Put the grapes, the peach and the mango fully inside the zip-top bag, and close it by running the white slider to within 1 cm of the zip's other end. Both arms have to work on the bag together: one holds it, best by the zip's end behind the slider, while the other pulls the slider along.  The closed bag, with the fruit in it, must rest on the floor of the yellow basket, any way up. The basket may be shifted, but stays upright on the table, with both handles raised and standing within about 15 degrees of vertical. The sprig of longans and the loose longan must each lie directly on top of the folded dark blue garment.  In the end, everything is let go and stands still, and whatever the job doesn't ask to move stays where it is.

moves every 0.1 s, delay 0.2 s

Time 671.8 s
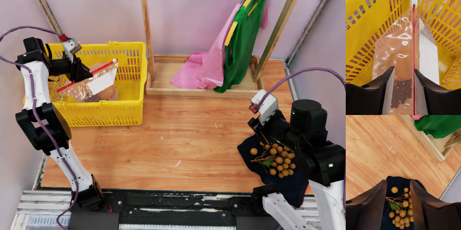C559 R561661342458552574569466564035 L416684411570547554562498421030

L494458494502496500500
L485462492502491500500
L476466491503486500500
L466475490503481501500
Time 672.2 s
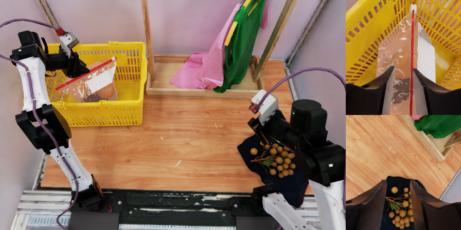C559 R561661342458552574569466564035 L415676411567548557564501423030

L461472489506477504500
L460467490509476506500
L459466493511476507500
L456468495511476507495
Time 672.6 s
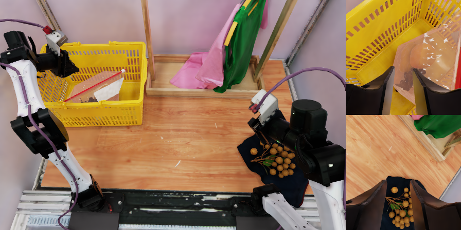C559 R561661342458552574569466564035 L404674409554551567577501436030

L453473496510475507495
L451480495510476507500
L451483494510477507500
L459484494510482506500
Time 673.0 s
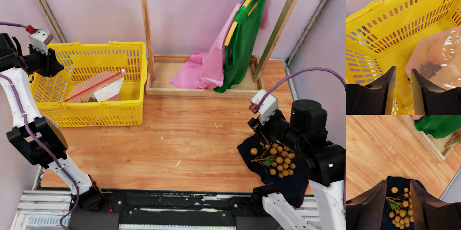C559 R561661342458552574569466564035 L391670407533551580590509457025

L459483495510483507500
L459484495510484507500
L461485493510485507500
L471483494509489506500
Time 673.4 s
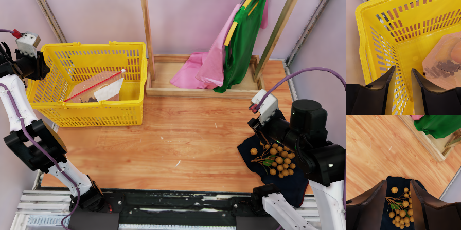C559 R561661342458552574569466564035 L377671406514550585596514476025

L476481495509491506500
L481479496509492506500
L482481495509493506500
L483482494508493505500
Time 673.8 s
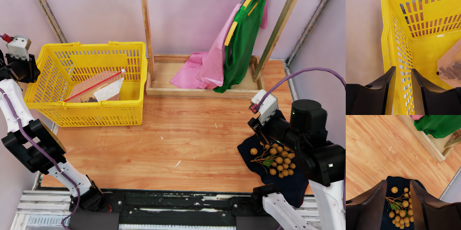C559 R561661342458552574569466564035 L367673404502549587598518488025

L485480495508494505500
L488478496508495505500
L490480496508496505500
L491482495507497505500
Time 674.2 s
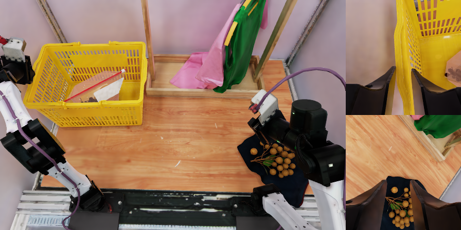C559 R561661342458552574569466564035 L362674404494548588598520495025

L491483495507497504500
L493481495507497504500
L496481496507498504500
L499481497507499504500
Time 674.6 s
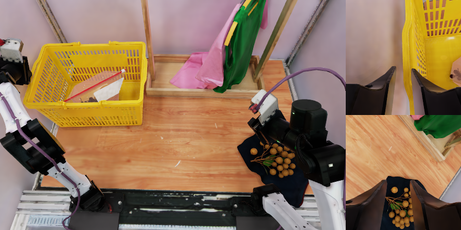C559 R561661342458552574569466564035 L359674403491547588598522499025

L500480497506500504500
L501479497506500504500
L501479497506501503500
L501480497506501503500
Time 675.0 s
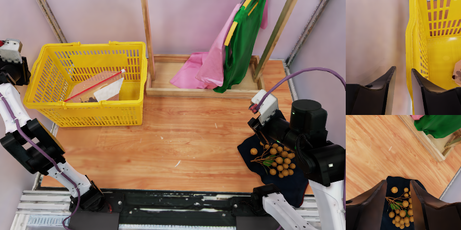C559 R561661342458552574569466564035 L358675403489547588598522501025

L501485498505501502500
L502494500503501501500
L503502502
L503506502
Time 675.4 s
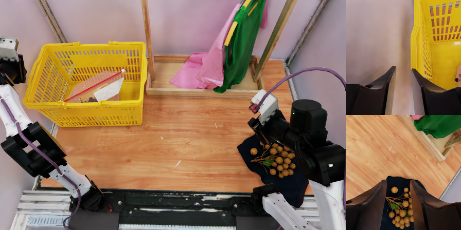C559 R561661342458552574569466564035 L357668402486540590596526503025

L502504502
L502503502
L501503501
L501503501
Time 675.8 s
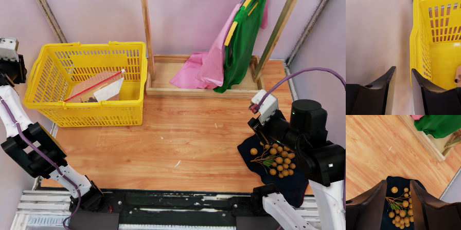C559 R561661342458552574569466564035 L358669402487540591597526502025

L501503501
L501503501
L500503500
L499503500
L499503500
L499503500
L500502500
L499502500
L500502500
L499502500
L500502500
L502508503
L504514505
L504518506
L505515507
L502506507
L500502506502498502500
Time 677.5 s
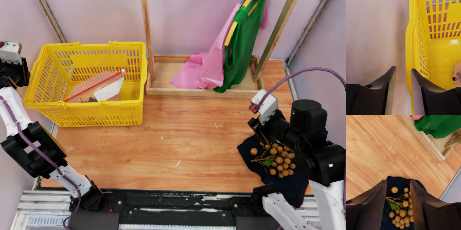C559 R561661342458552574569466564035 L359675402489543590597523501025

L498501504502498502500
L499502503502498502500
L500504503502499502500
L500503503502499502500
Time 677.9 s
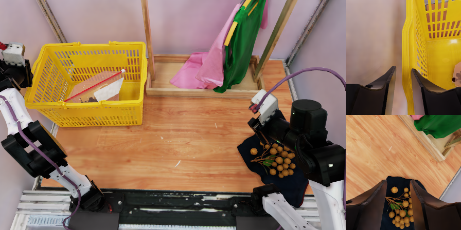C559 R561661342458552574569466564035 L359677403488543590597523502025

L499501503502499503500
L499496503503499503500
L500497502502499503500
L501497501
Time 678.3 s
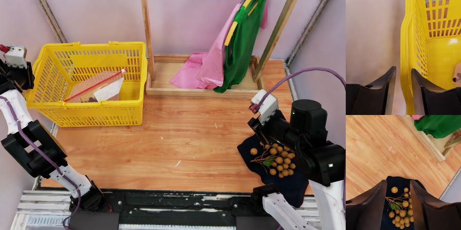C559 R561661342458552574569466564035 L359679403488543590597523502025

L501497501
L502497500
L502497500
L502497500
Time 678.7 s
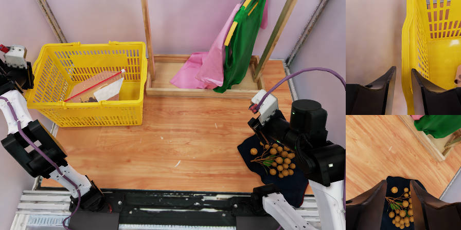C559 R561661342458552574569466564035 L359679403488541590597524502025

L502497499
L502498499
L502498499
L501498499
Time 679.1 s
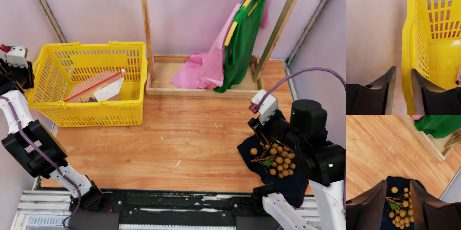C559 R561661342458552574569466564035 L359679404486541590597525503025

L501498499
L501498499
L501498499
L501498499
L501498499
L500498500
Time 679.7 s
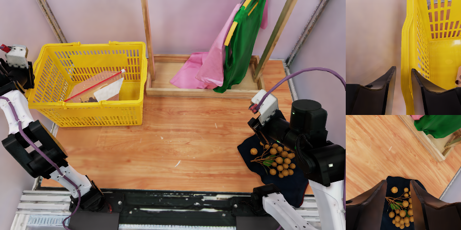C559 R561661342458552574569466564035 L359679404486541590597525503025

L500498500
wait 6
L499500501
L498502501
L498501501500500500475
L498502501500500500475
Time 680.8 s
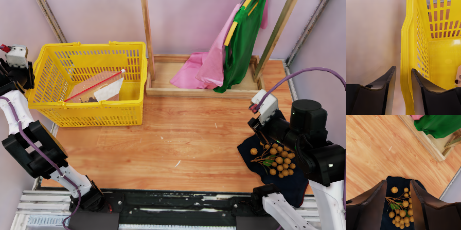C559 R561661342458552574569466564035 L359679403486542590597525503025

L498502501500500500485
L497501500500500500489
L497501500500500500489
L497501500500500500489
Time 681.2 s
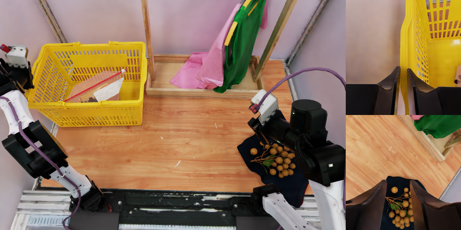C559 R561661342458552574569466564035 L359679403487542590597525503012

L498490501500500508490
L499479501500501516490
L501469501500500523490
L502461500499500530490
L505459500499500533490
L507459501499500534490
L510460501499500534490
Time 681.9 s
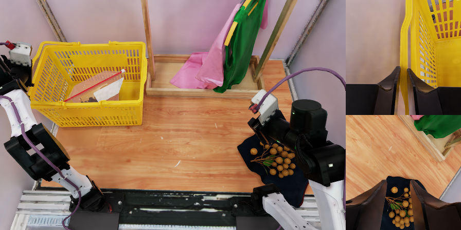C559 R561661342458552574569466564035 L360674404480540590592540503012

L512462501500500533490
L514464501500500533490
L515466501500500533490
L517468501500500533490
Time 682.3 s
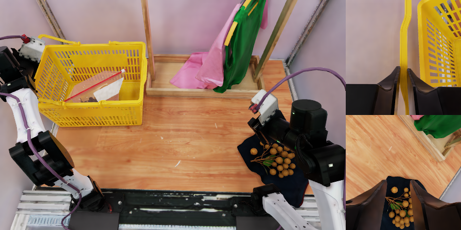C559 R561661342458552574569466564035 L364664404471534589577564501012

L519470501500500533490
L520472501500500533490
L521474502500499532490
L522476502500499532490
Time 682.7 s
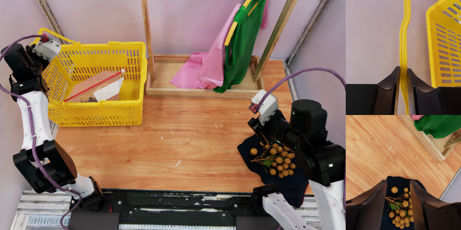C559 R561661342458552574569466564035 L372655404463524590553585499012

L523478502500498532490
L525480502500498532490
L526482502500498532490
L526485502500498532490
